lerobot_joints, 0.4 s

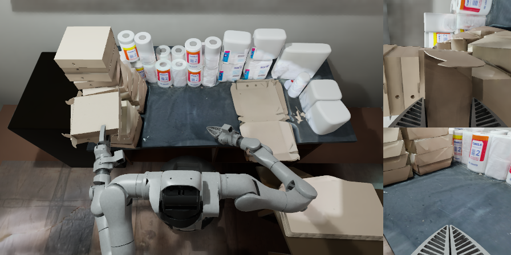R joints -112 -71 -7 -117 47 -4 20, 460 -143 141, 57 68 -46, 77 -64 0, 0. L joints 158 -11 -38 -160 57 -11 -11, 335 415 352, 96 20 -19, -19 -4 -98, 60. Camera -173 -32 1370, 46 0 -89, 0 -100 0
{"right_j1.pos": -111.9, "right_j2.pos": -71.2, "right_j3.pos": -6.7, "right_j4.pos": -116.7, "right_j5.pos": 47.4, "right_j6.pos": -4.2, "right_j7.pos": 19.6, "right_grip.pos": 0, "left_j1.pos": 157.6, "left_j2.pos": -11.4, "left_j3.pos": -38.4, "left_j4.pos": -159.6, "left_j5.pos": 56.7, "left_j6.pos": -11.5, "left_j7.pos": -10.5, "left_grip.pos": 50}

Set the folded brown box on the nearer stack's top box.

{"right_j1.pos": -111.9, "right_j2.pos": -71.2, "right_j3.pos": -6.7, "right_j4.pos": -116.7, "right_j5.pos": 47.4, "right_j6.pos": -4.2, "right_j7.pos": 19.6, "right_grip.pos": 0, "left_j1.pos": 156.9, "left_j2.pos": -9.7, "left_j3.pos": -38.5, "left_j4.pos": -158.2, "left_j5.pos": 56.5, "left_j6.pos": -7.8, "left_j7.pos": -10.2, "left_grip.pos": 46}
